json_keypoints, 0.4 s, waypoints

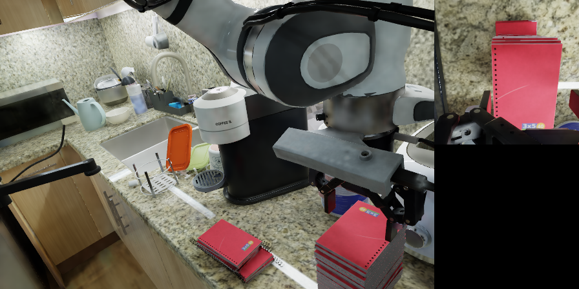R 625 -159 165, -1 1 -100, -1 100 1, 88. Camera 302 -333 498, 48 76 -43, 77 -60 -20
{"arm": {"points": [626.1, -160.1, 285.3, 625.6, -212.9, 164.7, 624.7, -104.8, 165.8]}}

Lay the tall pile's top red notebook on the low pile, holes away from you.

{"arm": {"points": [632.3, -162.0, 269.3, 632.4, -215.7, 149.1, 630.8, -107.3, 149.6]}}
